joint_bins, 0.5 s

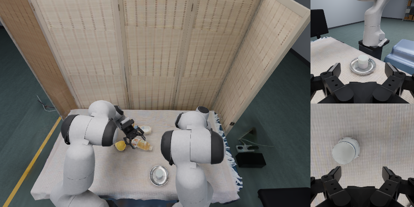R joints -126 -15 115 -140 22 143 19, 464 -358 121, -3 -1 -100, -100 5 3, 78. L joints -24 28 20 -118 -52 78 113, 374 27 179, -67 -67 -30, -71 71 0, 85. Camera -125 -69 1141, 67 0 -74, 3 -100 3

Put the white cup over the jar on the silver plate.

113 116 138 141 137 121 119 234 128 128 128 128 128 128 128 255
